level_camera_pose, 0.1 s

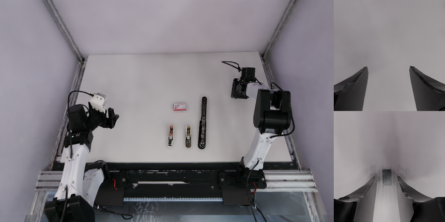R 353 936 615, 7 82 57, 99 0 -12, 25. L -284 797 436, 38 43 82, 91 0 -41, 59. Camera 957, -3 87 49, 100 3 0
R588734404507582557599500488025 L429699359538543582591500459059

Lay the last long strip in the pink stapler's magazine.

R588734404507581557599500487019 L429699359538543582591500459060
